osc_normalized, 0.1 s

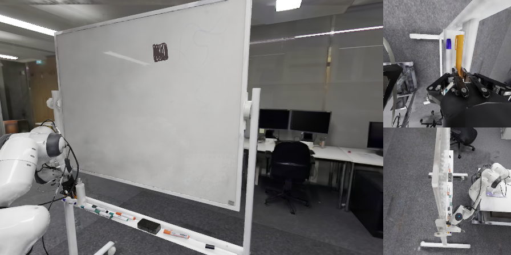R 517 504 31, 25 -1 -97, 97 7 25, 14. Camera -191 -724 705, 89 44 -16, 44 -90 1

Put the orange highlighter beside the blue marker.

[0.006, 0.000, -0.021, 0.000, 0.000, 0.000, 1.00]
